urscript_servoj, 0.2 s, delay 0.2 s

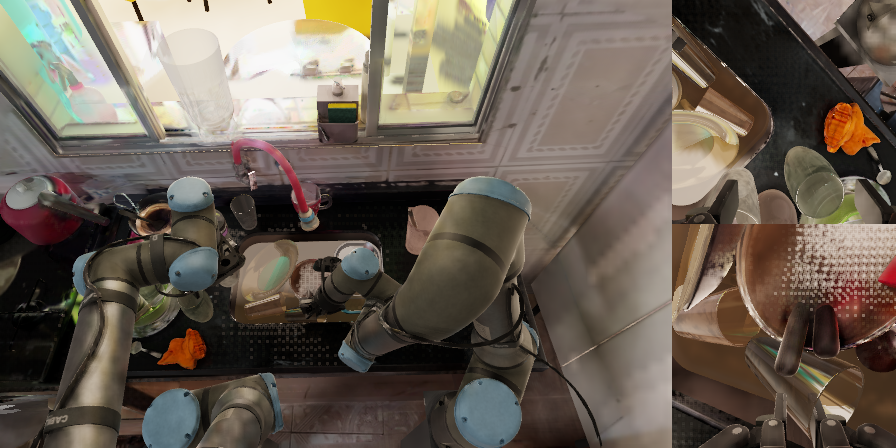R joints -32 -113 -141 5 106 54, 296 54 91, -3 43 -90, 11 -90 -43, 20. L joints -78 -64 -127 -82 99 146, 292 270 316, -12 12 -98, -70 70 17, 88. Camera -115 -31 1179, 55 1 -84, -2 -100 -2
servoj([-0.5531, -1.9708, -2.4563, 0.0831, 1.8514, 0.9450]) # right
rq_move(198) # right
servoj([-1.3675, -1.1214, -2.2196, -1.4397, 1.7197, 2.5546]) # left
rq_move(0) # left

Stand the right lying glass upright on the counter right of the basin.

servoj([-0.5671, -1.8690, -2.4344, -0.0811, 1.8702, 0.8813]) # right
rq_move(254) # right
